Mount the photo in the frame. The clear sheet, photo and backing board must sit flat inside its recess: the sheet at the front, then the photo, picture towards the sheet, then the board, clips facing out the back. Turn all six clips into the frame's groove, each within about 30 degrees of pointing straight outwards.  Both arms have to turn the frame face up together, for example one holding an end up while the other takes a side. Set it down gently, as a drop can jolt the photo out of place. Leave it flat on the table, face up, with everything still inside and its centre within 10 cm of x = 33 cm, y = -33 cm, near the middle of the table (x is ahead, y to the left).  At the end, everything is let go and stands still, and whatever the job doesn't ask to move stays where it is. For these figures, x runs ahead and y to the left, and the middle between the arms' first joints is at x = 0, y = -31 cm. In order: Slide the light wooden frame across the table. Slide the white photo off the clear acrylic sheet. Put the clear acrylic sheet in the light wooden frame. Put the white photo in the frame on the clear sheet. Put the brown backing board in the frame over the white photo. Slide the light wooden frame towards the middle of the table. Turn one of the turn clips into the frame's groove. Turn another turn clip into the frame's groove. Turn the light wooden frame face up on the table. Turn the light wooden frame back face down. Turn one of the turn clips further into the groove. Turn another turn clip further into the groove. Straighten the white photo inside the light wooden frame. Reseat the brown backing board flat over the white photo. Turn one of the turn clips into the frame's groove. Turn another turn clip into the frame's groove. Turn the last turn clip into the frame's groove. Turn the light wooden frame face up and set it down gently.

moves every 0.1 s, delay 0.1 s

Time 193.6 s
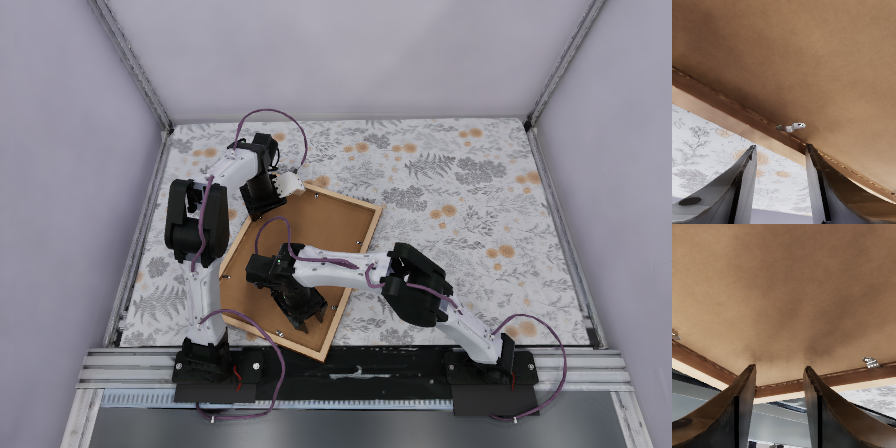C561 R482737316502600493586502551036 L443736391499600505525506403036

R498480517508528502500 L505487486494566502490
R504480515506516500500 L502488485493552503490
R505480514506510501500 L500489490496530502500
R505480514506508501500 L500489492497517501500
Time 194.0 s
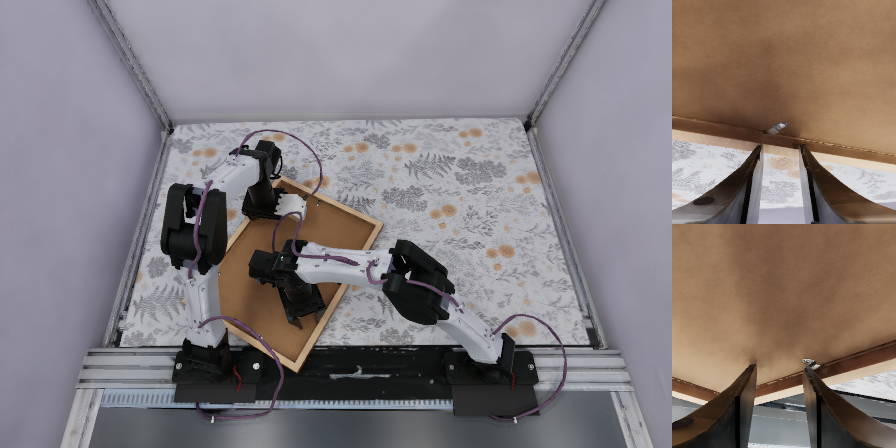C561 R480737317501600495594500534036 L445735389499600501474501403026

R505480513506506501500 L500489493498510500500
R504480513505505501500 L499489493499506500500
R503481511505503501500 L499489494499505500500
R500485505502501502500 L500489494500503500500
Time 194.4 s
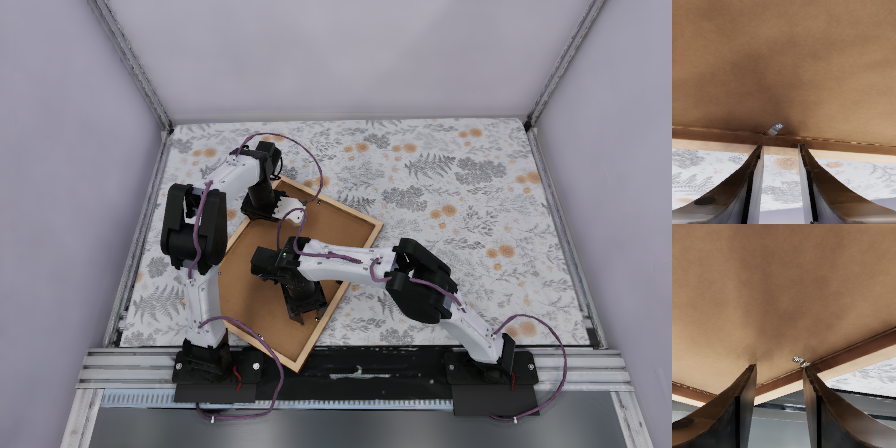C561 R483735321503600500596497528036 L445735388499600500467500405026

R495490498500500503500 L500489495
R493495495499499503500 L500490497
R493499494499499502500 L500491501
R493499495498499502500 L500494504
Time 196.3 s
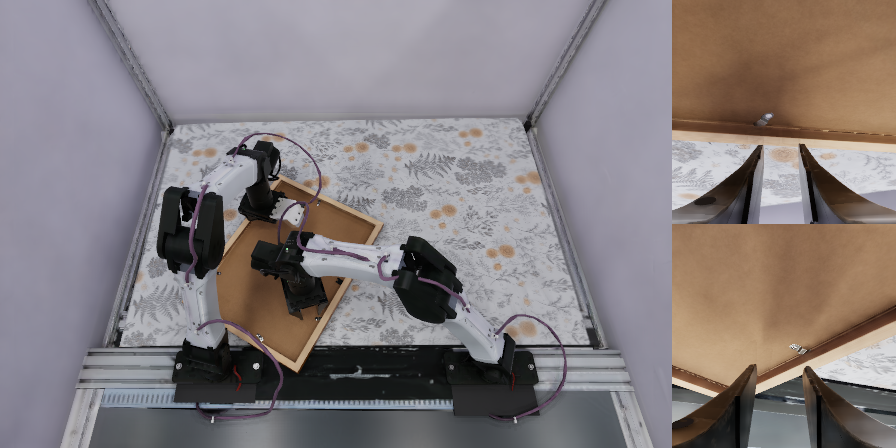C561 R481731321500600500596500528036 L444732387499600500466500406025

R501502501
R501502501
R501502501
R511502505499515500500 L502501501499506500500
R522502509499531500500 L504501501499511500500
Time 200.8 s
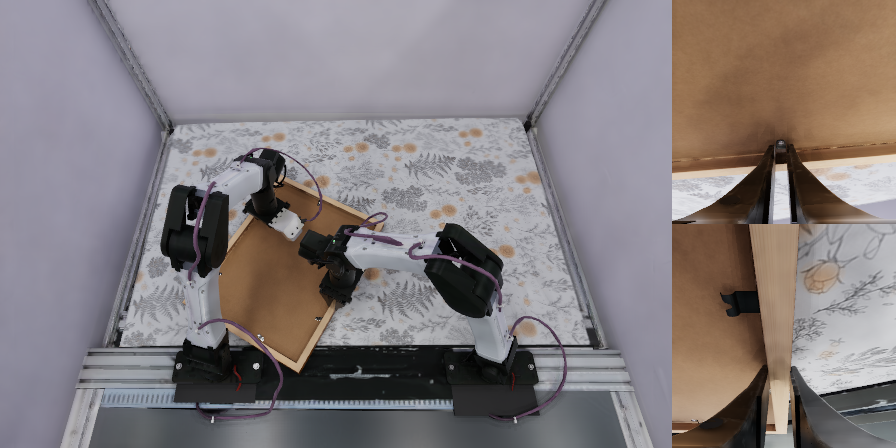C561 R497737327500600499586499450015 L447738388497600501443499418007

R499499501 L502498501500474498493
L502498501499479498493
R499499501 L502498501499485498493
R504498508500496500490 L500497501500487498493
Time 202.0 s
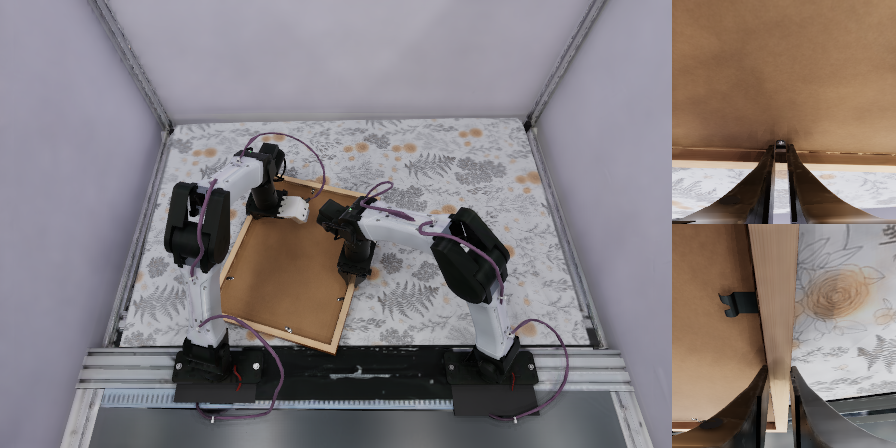C561 R509735342503600497596496472015 L446738389499600502482501402007

R503503535503484503490 L486497500498480499493
R501504534503484503490 L487497500498480499493
R500504531503485503490 L489497500499482499493
R499503531502486503490 L489497500499483499493
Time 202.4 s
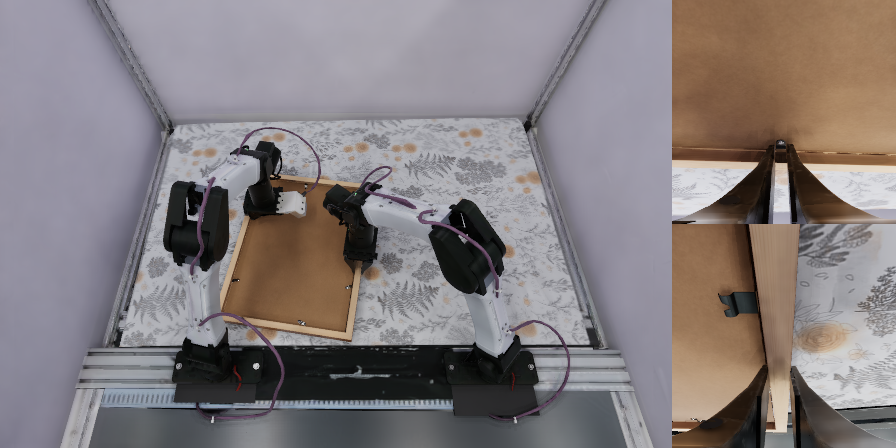C561 R512735350503600498599497485015 L443738389499600501496501400007

R497504528502488503490 L490497500499484499493
R495504520502491503490 L492497501499487499493
R494505517502492503490 L493498501499489499493
R494505516503493503490 L493498501499490499493
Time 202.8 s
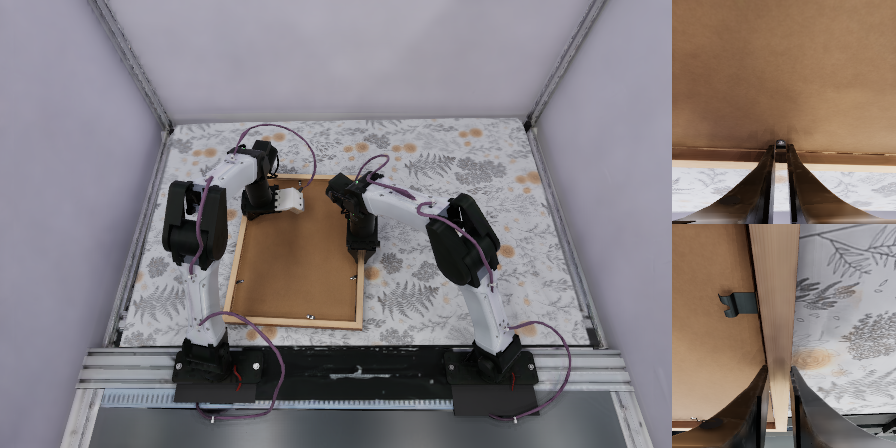C561 R514735356503600498600497493015 L442738389499600501504501400007

R493505517502493503490 L493498502499490499493
R493506517502493503490 L493498502499490499493
R493506517502493503490 L493498502499490499493
R493507516502494503490 L493499502499490499493
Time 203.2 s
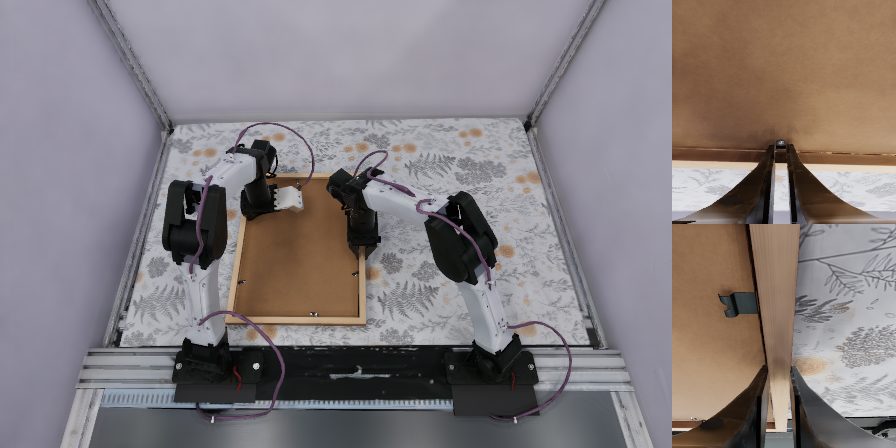C561 R515735359503600498600497498015 L441738389499600500508501400007

R493507514502494503490 L494499502499491499493
R493507512502496503490 L495499502500492499493
R493506509502496503490 L496499502500493499493
R492506508502497503490 L496499502500494499493
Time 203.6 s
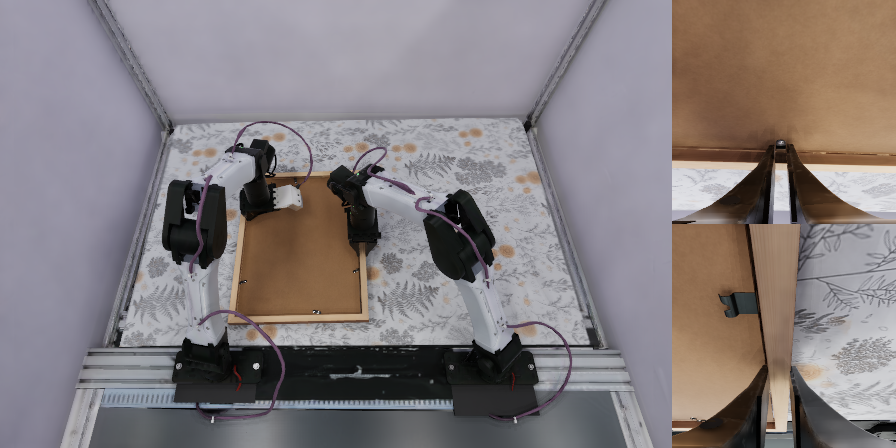C561 R515735361503600498600497500015 L440738389498600500511500401007

R492506508502497503490 L496499502500494499493
R492506507502497503490 L496498502500495499493
R492506507502498503490 L497498502500496499493
R494505505502498502490 L498498502
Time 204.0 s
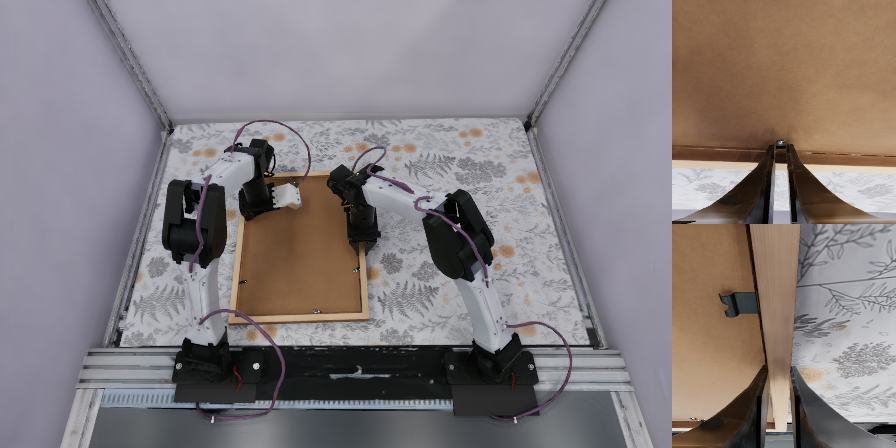C561 R514736362502600498600498502015 L439738389498600500516500401007

R495503503 L500498502
R496501502 L501498502
R497500502 L502498502
R497500501 L503498502
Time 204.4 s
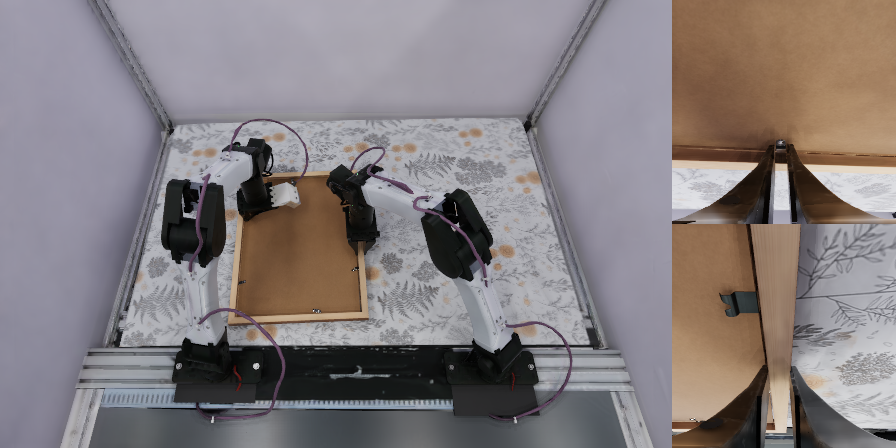C561 R514737362501600499600499503015 L439738389498600499518499402007

R497500501 L503498502
R498500501 L503498502
R498500500 L503498502
L503498502
R499500500501501500518 L503498502501501500514
R499500500501501500518 L503498502501501500513
R499500500501501500517 L502499502501501500512
R496500500
R496500500500502502500
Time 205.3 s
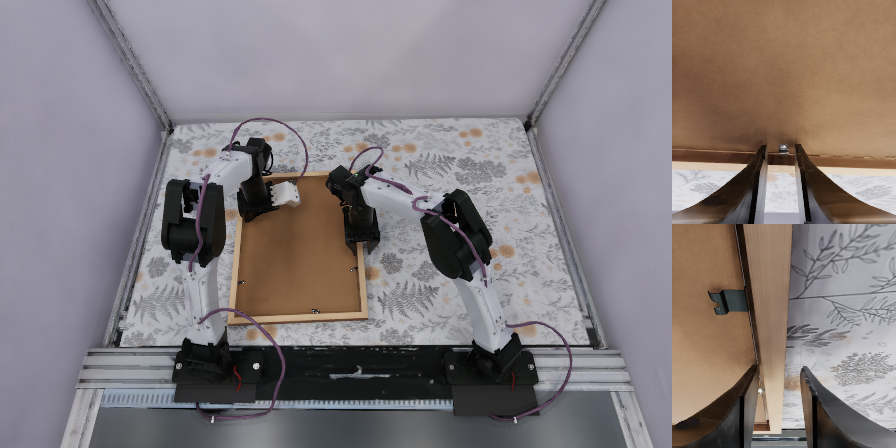C561 R514737362503600500600497505032 L439738390500600500517500402019

R496500500500502502500
R496500500500502502500 L498499500
R497492500 L498491499
R497485500 L497482499
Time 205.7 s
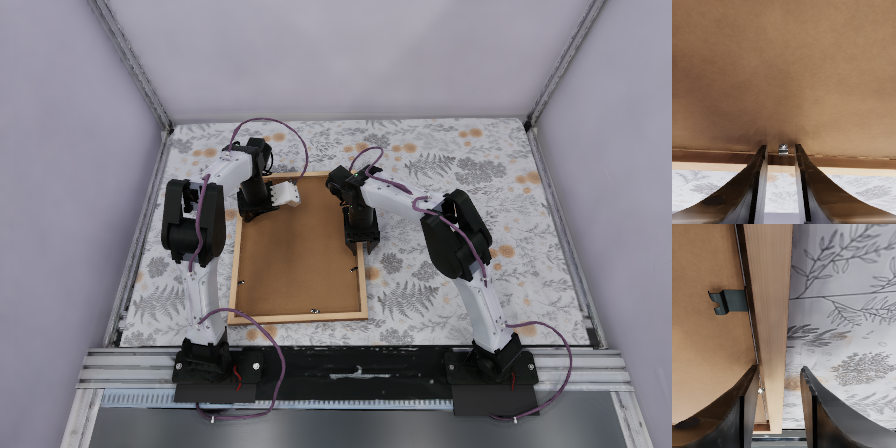C561 R514737362503600500600497504032 L439738389500600499517499402019

R497477500 L497474498
R498471500 L497466499
R502473499 L497468499
R508479495 L497470499
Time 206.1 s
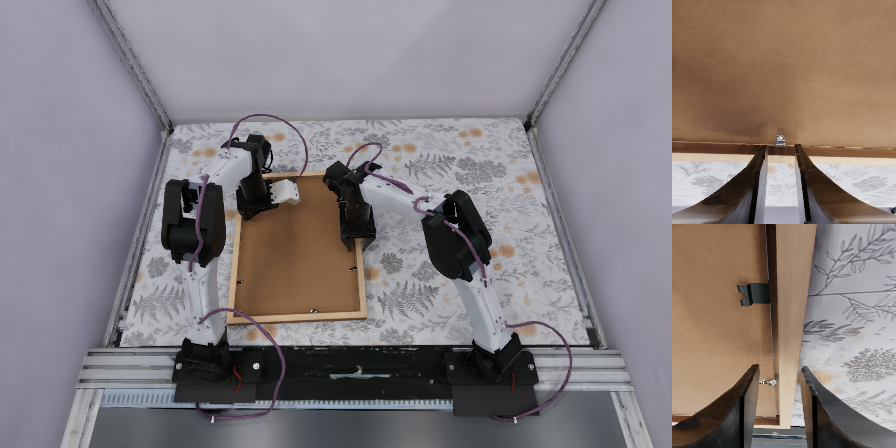C561 R510733365497600503600502503032 L439734389500600498517498402019

R513483492497501496500 L497472499
R513483492497501496500 L497471500
R497484473498494497500 L490467485498482488508
R481486453498488497500 L484462469492465476508
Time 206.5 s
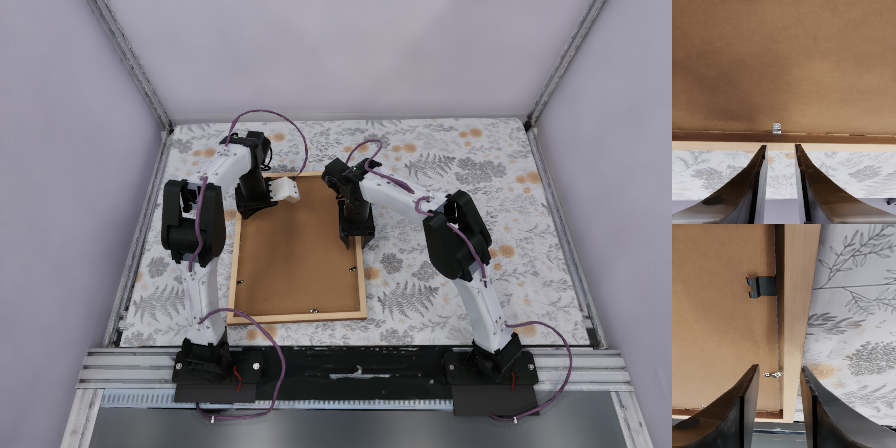C561 R508731363498600502600502505032 L439731387504600494521493403024

R467487434498483497500 L479457455487449465514
R462489424498480496500 L475455448484439460508
R466492425498481496495 L483457443482437457514
R471494431498483495495 L493461439479438454509
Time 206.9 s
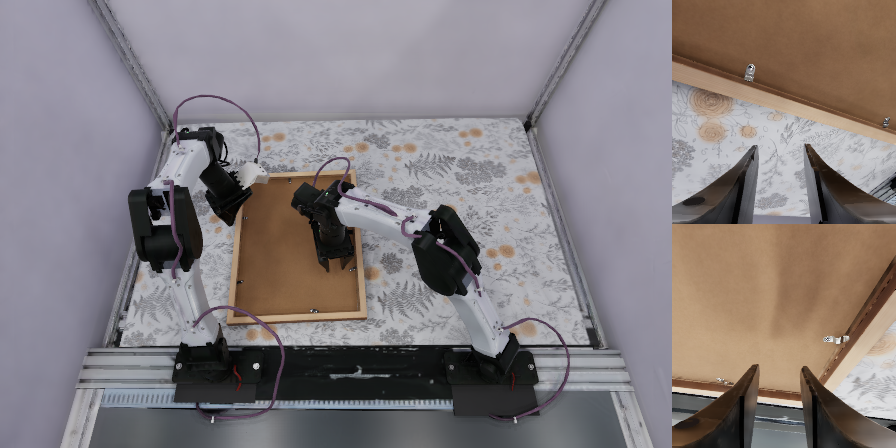C561 R492730343496600502597503526031 L427722377536593495561472426036

R479501445498487495495 L498462441479439452514
R483508456499489495500 L497460446480438452508
R496512476499495494500 L498467445483445457510
R507514491498499493500 L499474445486452462506
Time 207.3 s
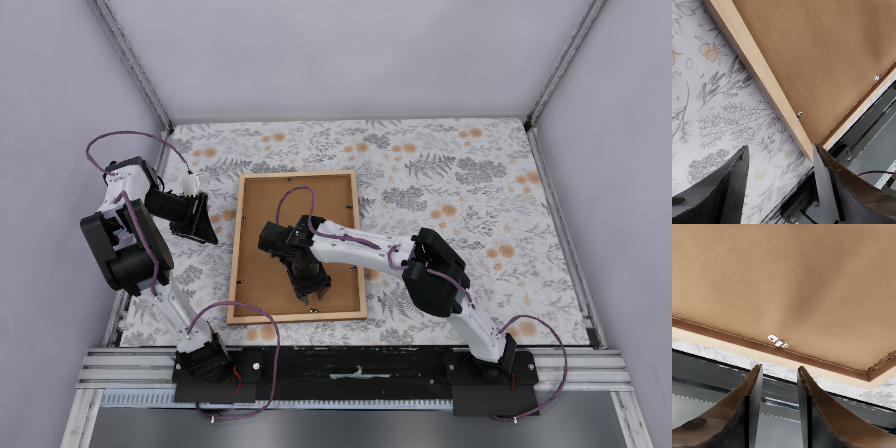C561 R482729325495600501591504540027 L420716359570570512571433480050

R512510502499501493500 L506490447492470474500
R513506506499502494500 L509502450496483484500
R513506506499502494500 L510502468500494492500
R513505506499502494500 L509499483503499497500
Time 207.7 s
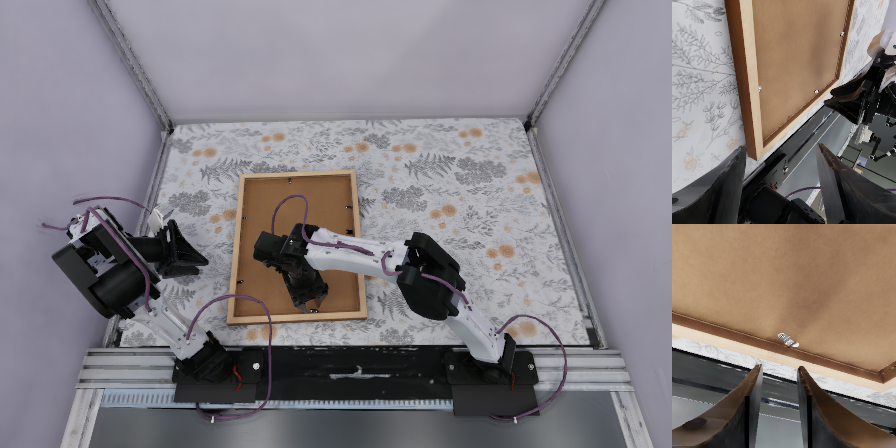C561 R482730324496600501591503541027 L420717343579556526557418506054

R512505505499501495500 L505494495504501499500
R510503504500501495500 L505493497503500499500
R508501503500500496500 L505493497
R506500501 L505493497
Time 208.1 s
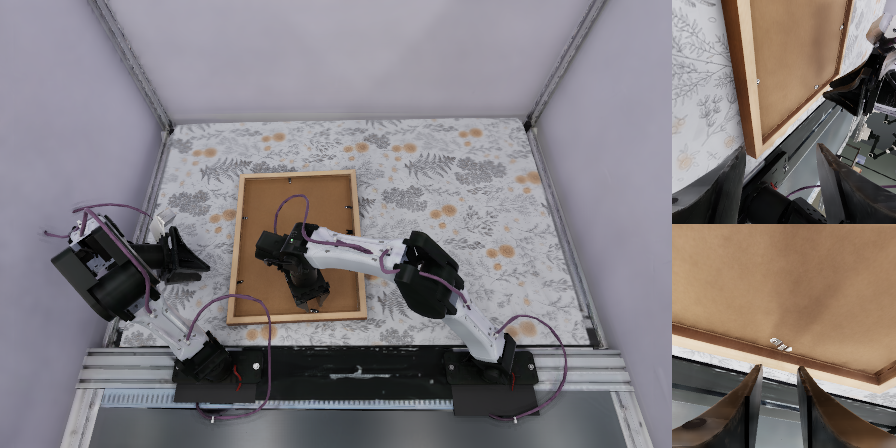C561 R484732326499600500592501539027 L420717342579556526557418503054

R503500501 L505494497
L504495497
L502497498
hold
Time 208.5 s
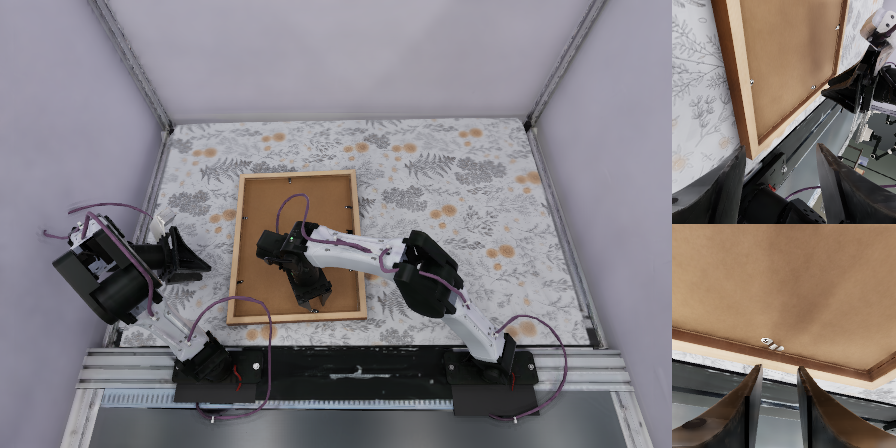C561 R485731326501600500592499539027 L422716342579555528556417502054

hold
hold
hold
hold
R497501500500496501500
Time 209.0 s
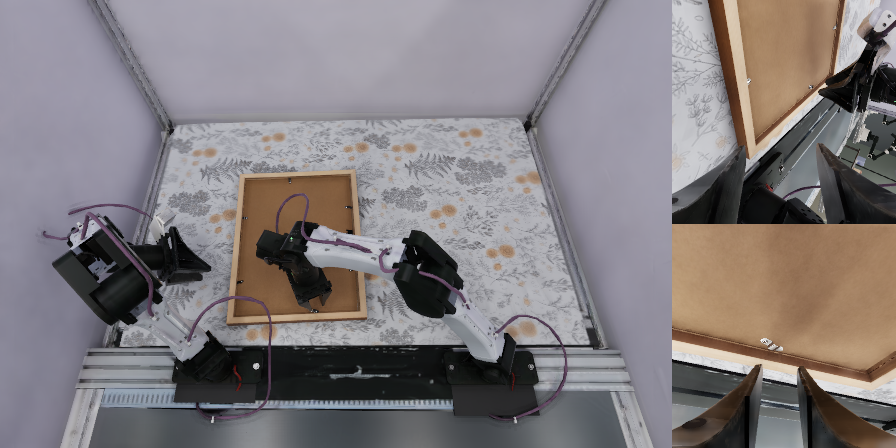C561 R485732326501600500592499540027 L422715342579554528556417503054

R494501499500493501500
R494502499500493501500
R496501498500495500500
R499508497500497500500
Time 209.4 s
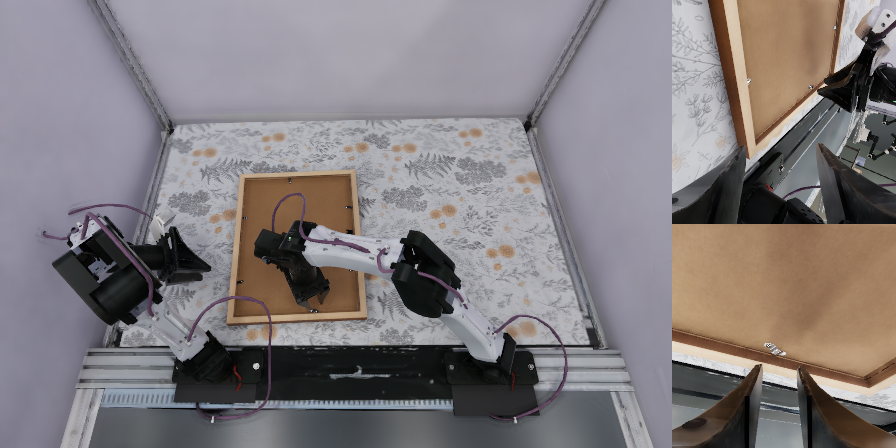C561 R483732327500600500590500544027 L422715342579554528556417503054

R499513496
R499518496
R500523496
R501521495
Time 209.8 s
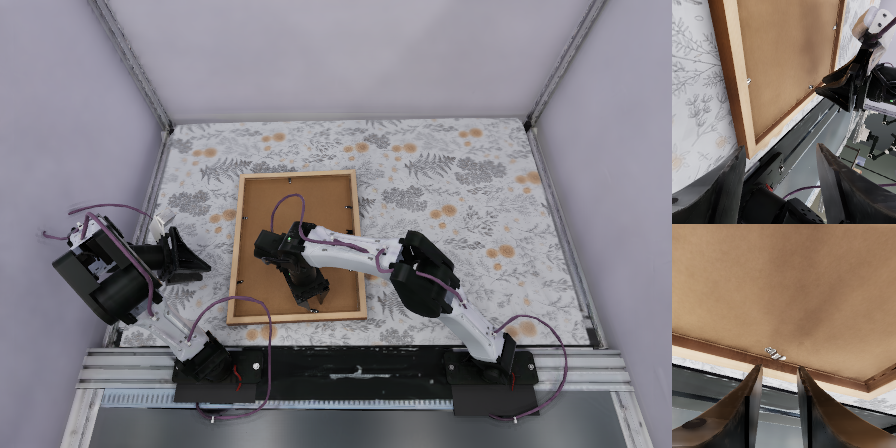C561 R483734327500600501590500544027 L422715342579554528556417503054

R500515495
R500509496
R500506496
R501506495
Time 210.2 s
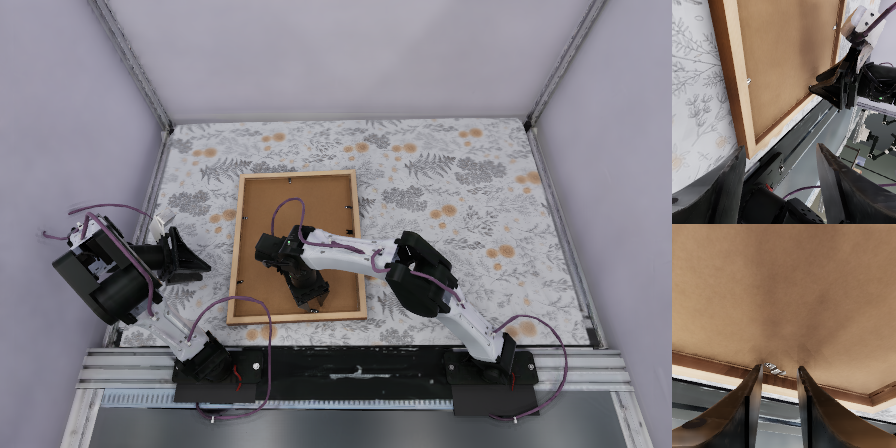C561 R483736327500600500590500544027 L422715342579554528556417503054

R502506495
R502506495
R501504495
R502504495
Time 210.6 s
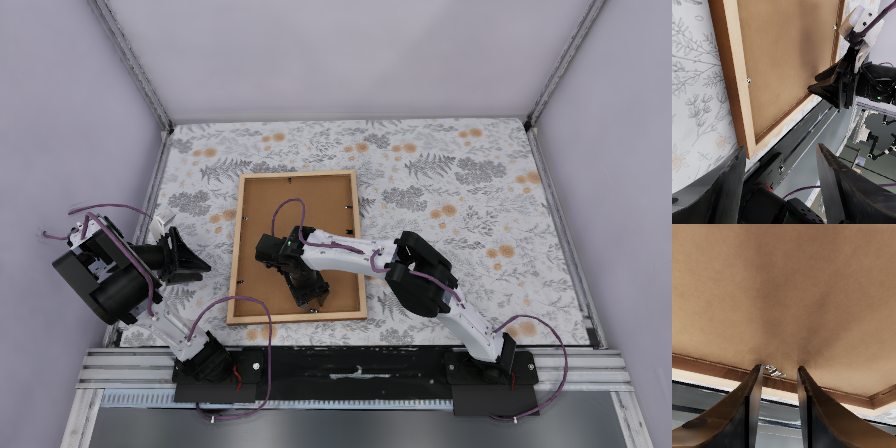C561 R483737327500600500590500544027 L422715342579554528556417503054

R502503496
R502503496
R502503496
R502503495
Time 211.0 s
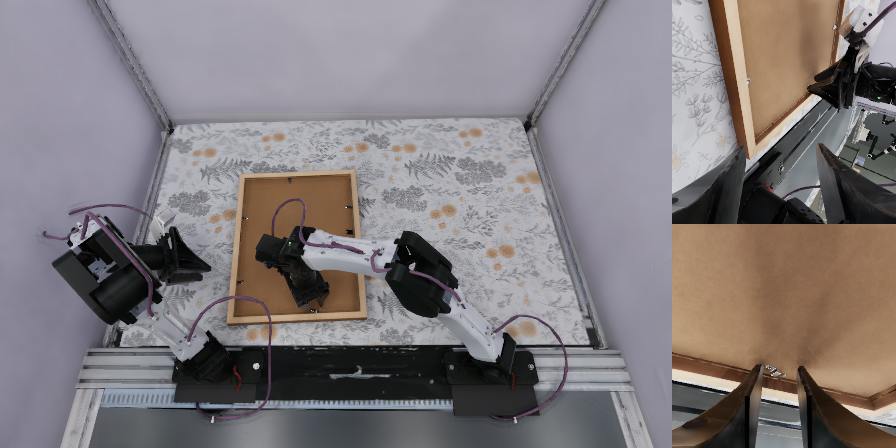C561 R483737327500600501590500544027 L422716342579554528556417503054

R502503495
R502503496
R502503496
R502503496
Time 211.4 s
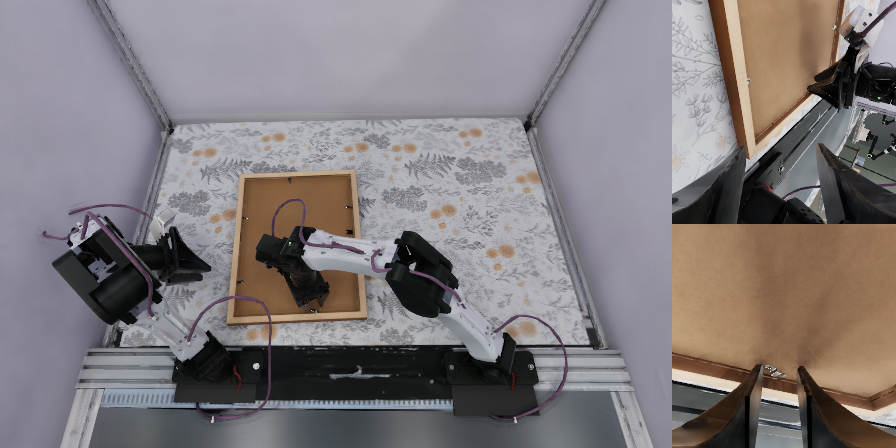C561 R483737327500600501590500544027 L422716342579554528556417503054

R502503494
R502503493
R501503493499499499474
R502503493499499498474
R503503495500500498483
R505501497499501497500
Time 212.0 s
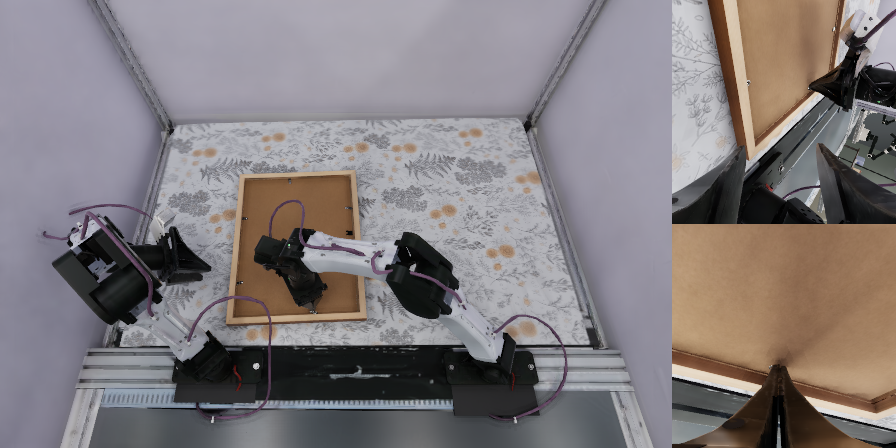C561 R482737326498600501589501546000 L422716342579554528556417503054

R505501497499501497500
R505501497499501497500
R505500497498514497500
R505500497498528497500
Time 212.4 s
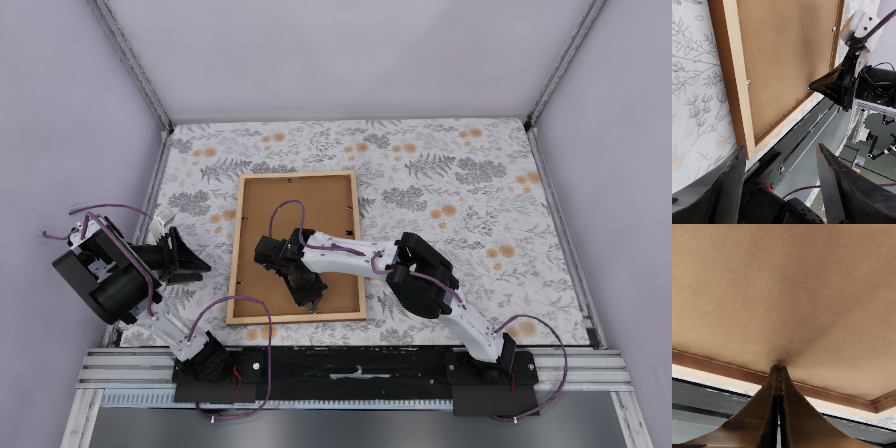C561 R482737326498600501589501545000 L422716342579554528556417503054

R506500497497540498500
R506499497497547499500
R505499497496550499500
R505499498496552499500
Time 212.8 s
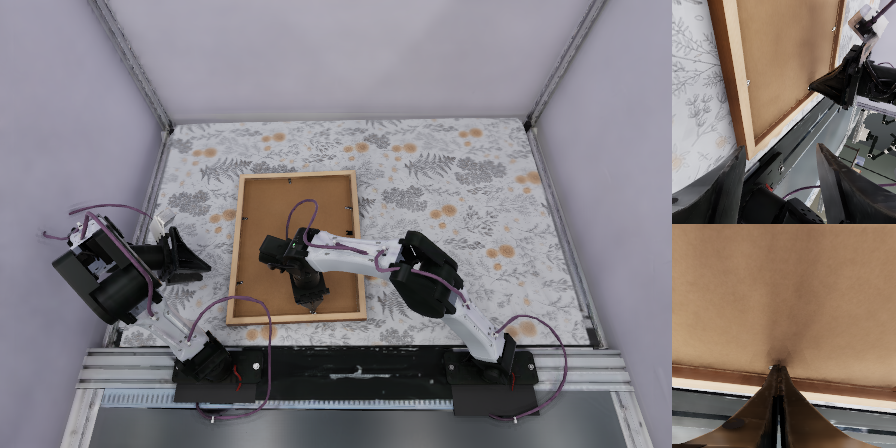C561 R483737326500600502600500506000 L422716342579554528556417503054

R503499498497539499500
R502499499497526500500
R501499499497515500500
R500499500498509500500
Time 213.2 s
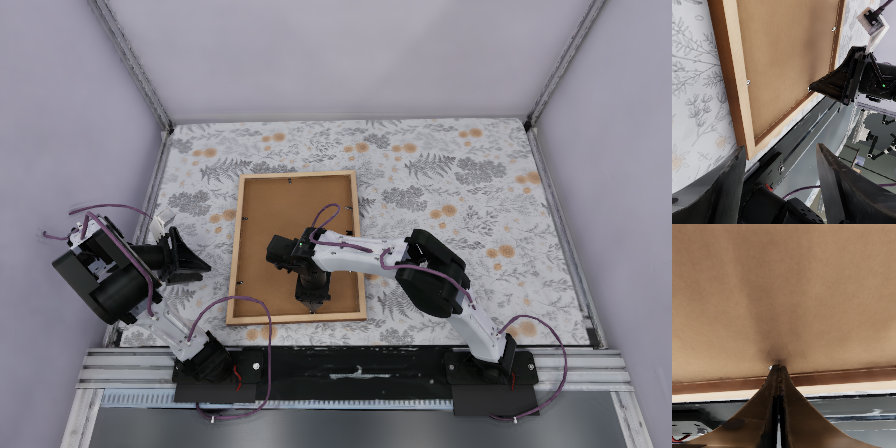C561 R484737326501600501599499483000 L422716342579554528556417503054

R500499500498507500500
R500499500498506500500
R500499500498505501500
R500499500498504501500
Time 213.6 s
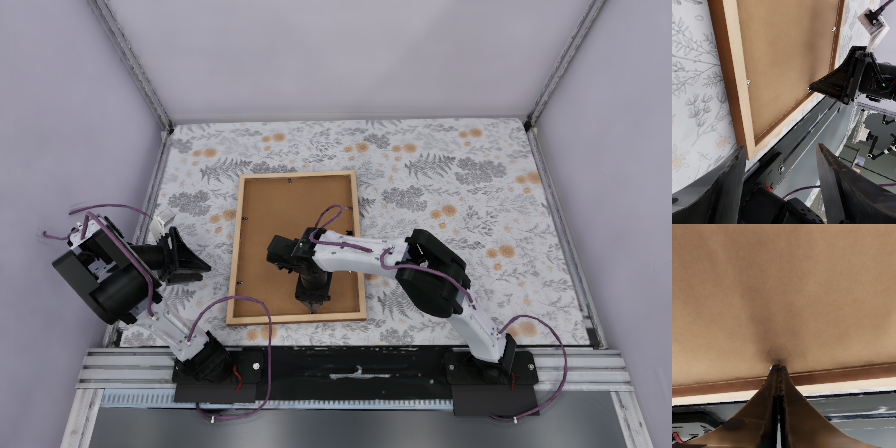C561 R484737325501600501598499480000 L422716342579554528556417503054

R500499500498502501500
hold
hold
hold
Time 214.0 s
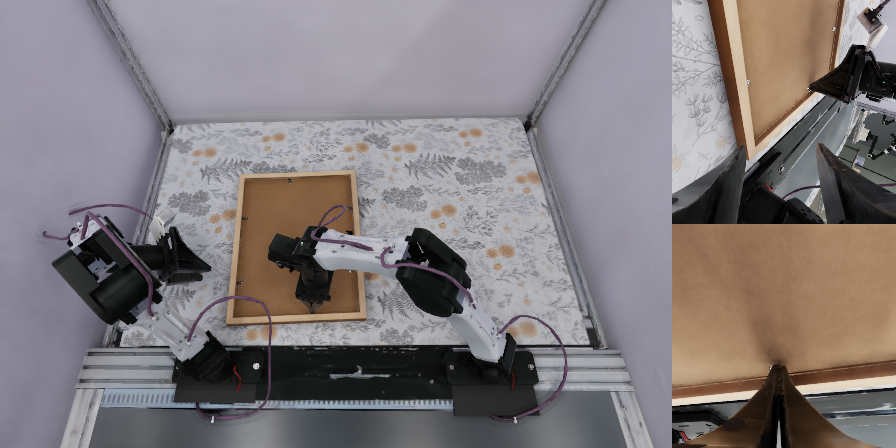C561 R484737325501600499597499477000 L422716342579554528556417503054

hold
R498497499501492500514
R497495498501484500512
R495494498501474500525
R495494496501467500515
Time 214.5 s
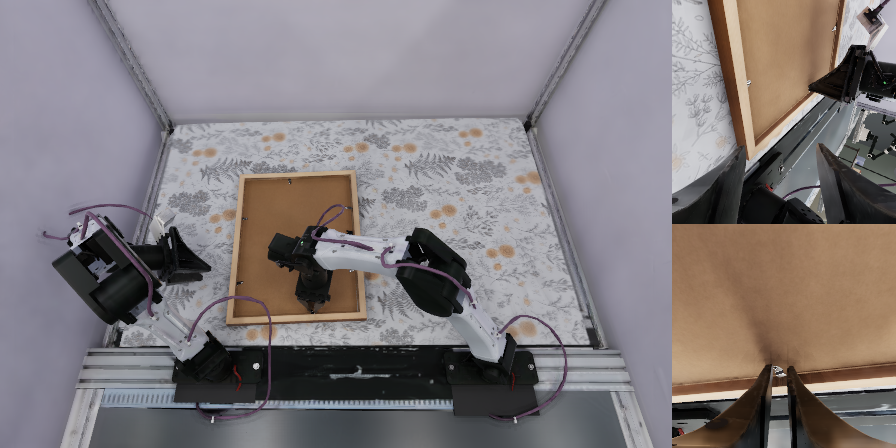C561 R483737326499600499599500484015 L422716342579554528556417503054

R496495496501472499511
R501496496500480498500
R503499497500488497500
R503502497500492497500
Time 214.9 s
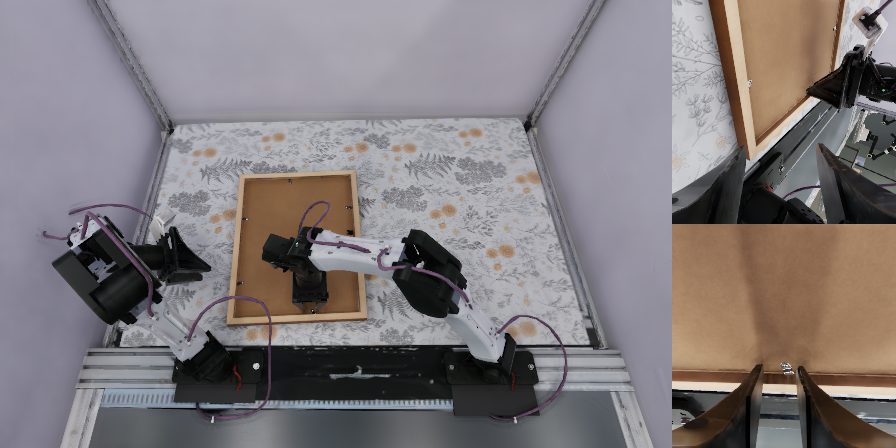C561 R482737325498600500600502503026 L422716342579554528556417503054

R502502498500494497500
R502502498500495497500
R501501498500495497500
R501500498500495498500
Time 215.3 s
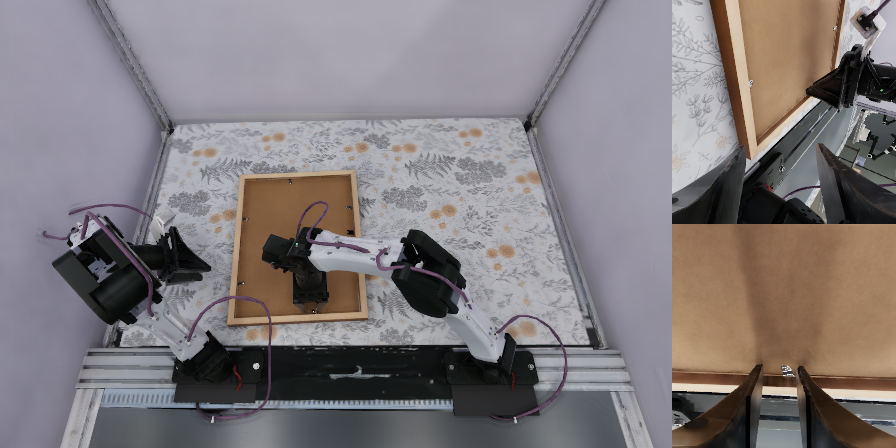C561 R482737325498600500600502504026 L422716342579554528556417503054

R501500498500495498500
R501500498500496498500
R501500498500496498500
R501500498500498498500
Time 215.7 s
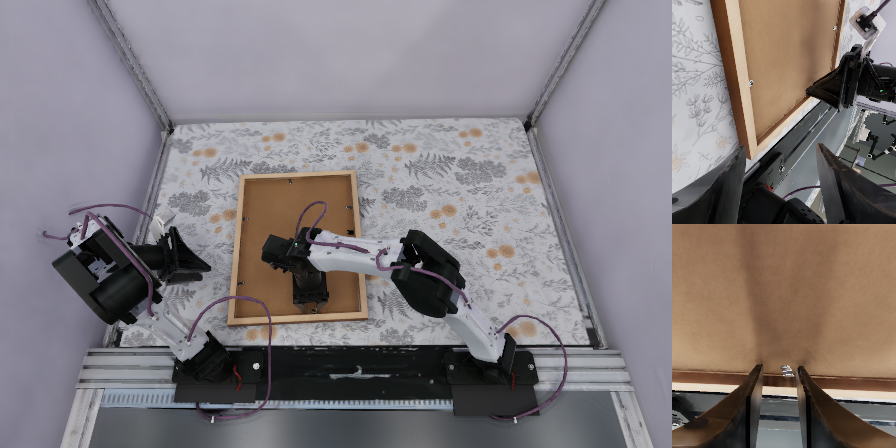C561 R482737325499600499600501507026 L422716342579554528556417503054

R501500499
R502500499
hold
hold
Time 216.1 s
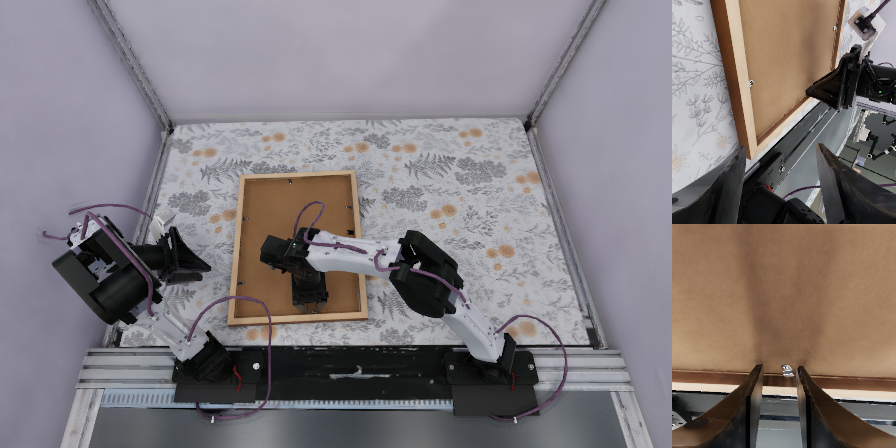C561 R482737325500600499600500508026 L422716342579554528556417503054

hold
R503499499500502499494
R505499499500504499494
R504500499500504499476
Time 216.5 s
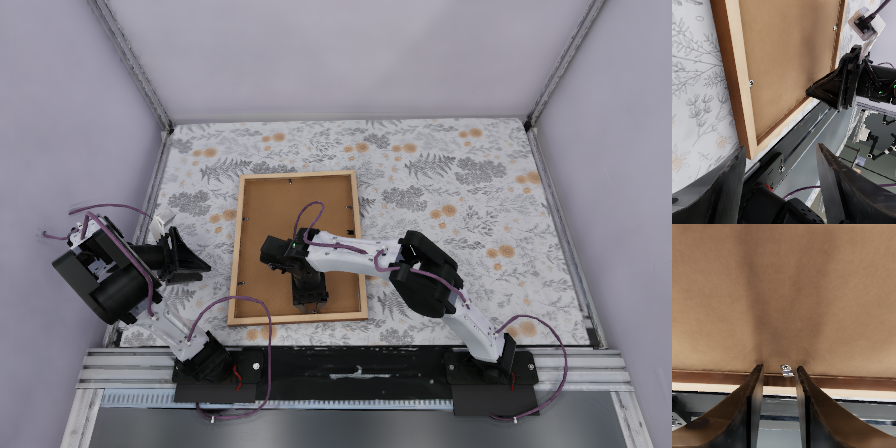C561 R483737324501600499600499508017 L422716342579554528556417503054

R502500500501504500480
R501499501501503501487
R500500502501503501494
R500499502501502502494
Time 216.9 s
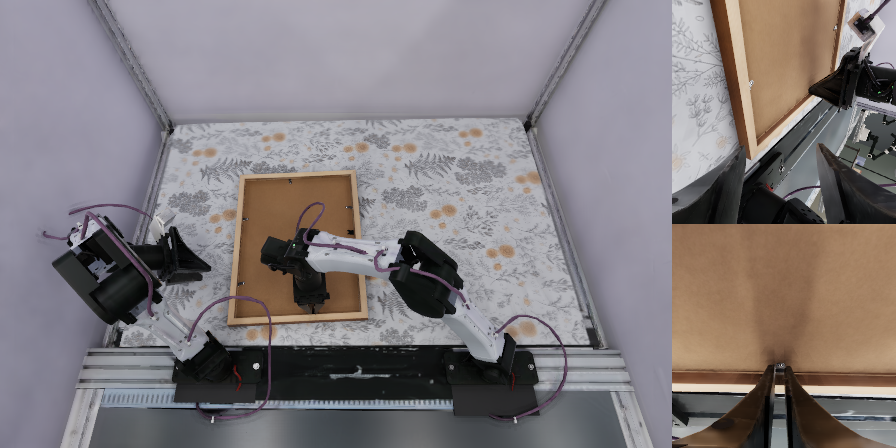C561 R483737324502600499600498507008 L422716342579554528556417503054

R500499502501502502494
R501499502501512502494
R501498502501522501494
R501498502500520501494
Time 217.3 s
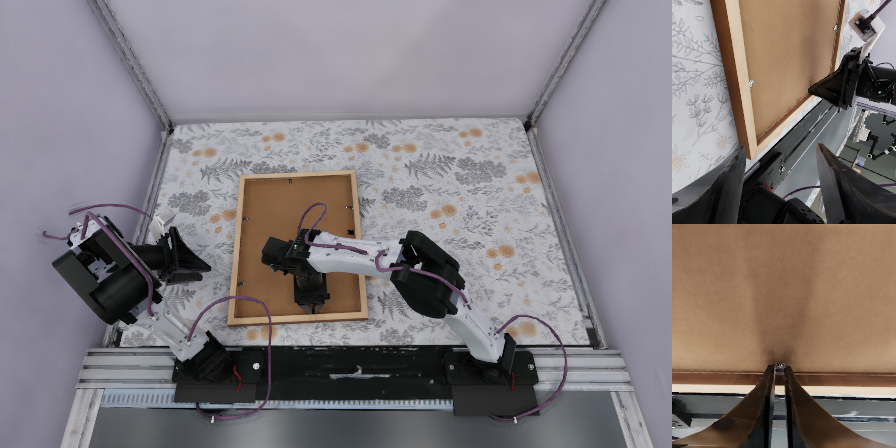C561 R484738324501600499600499500008 L422716342579554528556417503054

R500498503500514500494
R500498504500508501514
R500498504500505501512
R500498504500504501511
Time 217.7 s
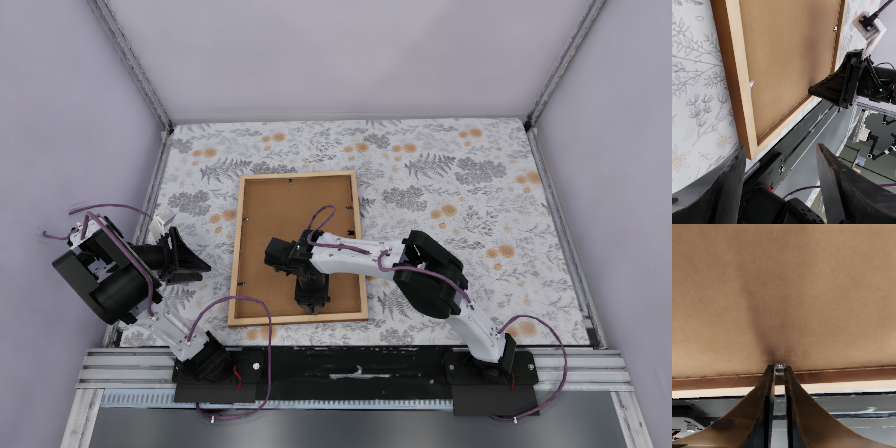C561 R483738324501600500599499490018 L422716342579554528556417503054

R502498503
R502498503
R502498502
R502498501
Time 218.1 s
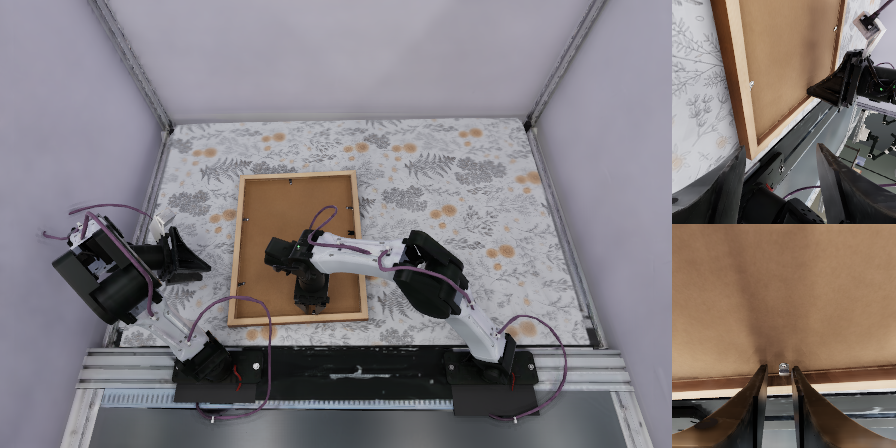C561 R483738324501600500599499488019 L422716342579554528556417503054

R501489501
R501480501
R500471502
R499463502
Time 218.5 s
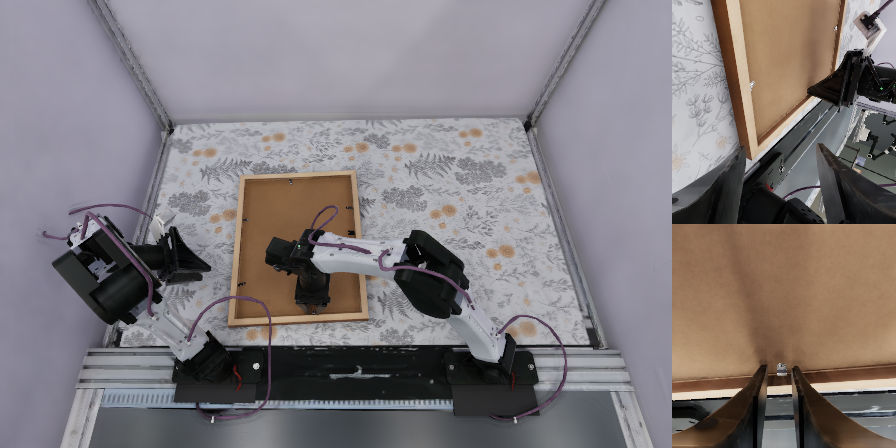C561 R485737324503600499599497487019 L422716342579554528556417503054

R495462503501499502506
R495466503501499503506
R495472503501499503511
R494475503502499504506
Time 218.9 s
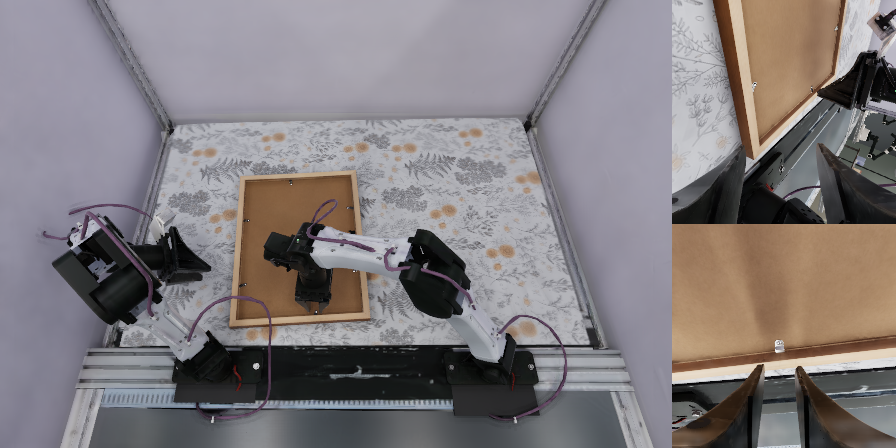C561 R486731323505600498599494487026 L422716342579554528556417503054

R494478502504479508505 L501501500
R495479500507460511500 L502503500
R498481498509442514500 L502504499
R500486496511433515500 L504505499
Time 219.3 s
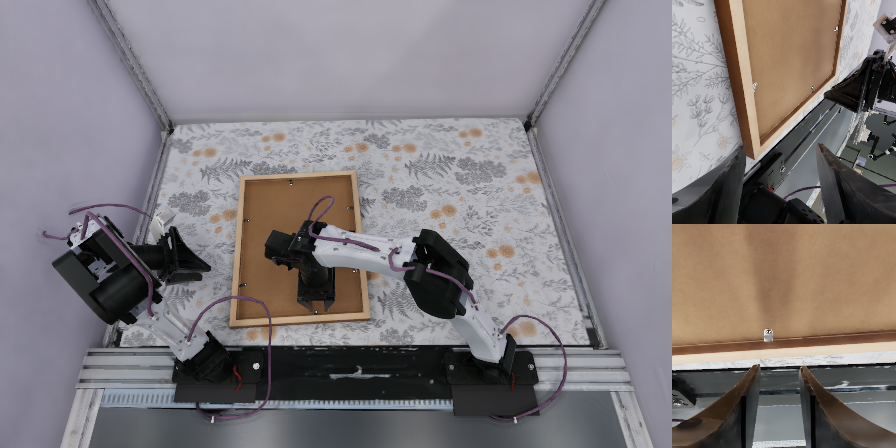C561 R489728323503600499600497509030 L421716342579555528556418502054

R497490494512427515500 L505505498
R493492495512424516500 L506506497
R490494497512423517500 L508506496
R489495498512423518500 L509506496498499499500
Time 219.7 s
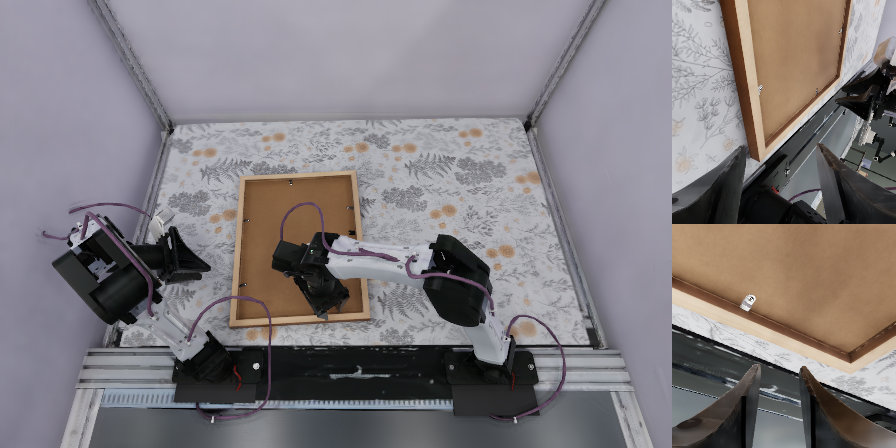C561 R494728319495600503573502568030 L421717343578555529558418501054

R488496496511423518500 L509506496
R486496494510423519500 L509506496
R480494496508442517500 L508503497
R476492499505461515500 L507502497
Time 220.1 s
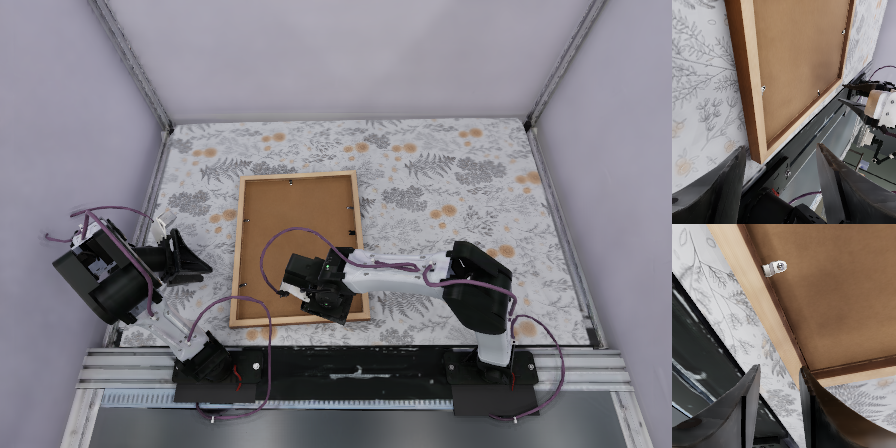C561 R499730317486599501516502599030 L421719342578556529557418503054

R472490501504478513500 L507500497
R474491500502487511500 L507500497
R477491499501492510500 L508499497
R478491498501494509500 L508499497
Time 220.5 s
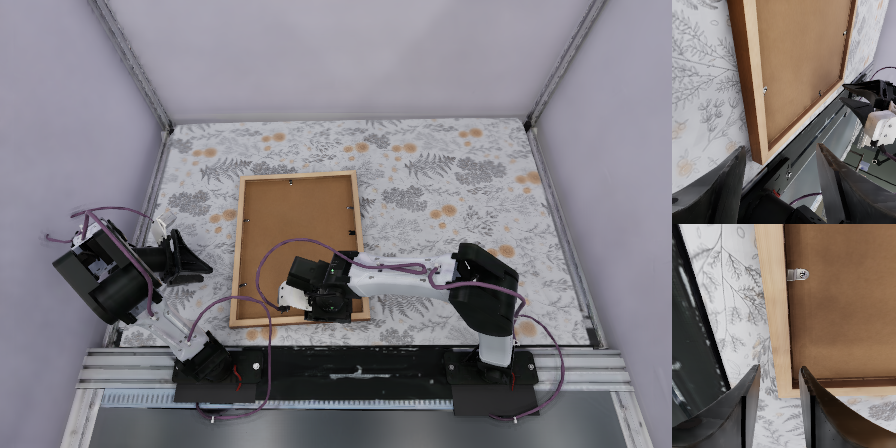C561 R497730318482598500501500600030 L422719342578556529557418503054

R480491498501495508500 L507499497
R484492499501497507500 L504498499
R488492500500499505500 L501498500
R492493502500501504500
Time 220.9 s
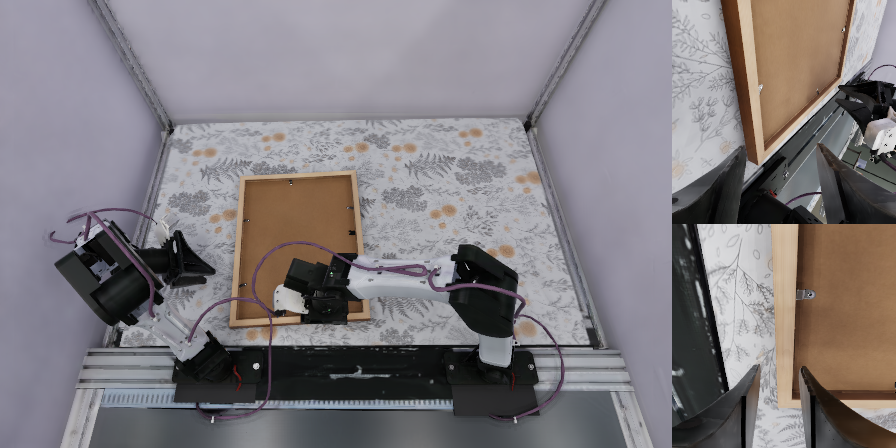C561 R493729317476597499496500600030 L423719341578556528557418504054

R495494502
R499497502
R501499501
R502501501
